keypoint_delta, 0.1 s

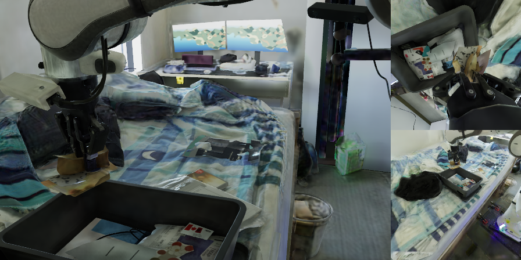R -201 306 623, 0 100 2, -75 -1 66, 21. Camera 521, 0 36 93, 100 0 0

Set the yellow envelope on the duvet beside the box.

R501497501484500509515501481
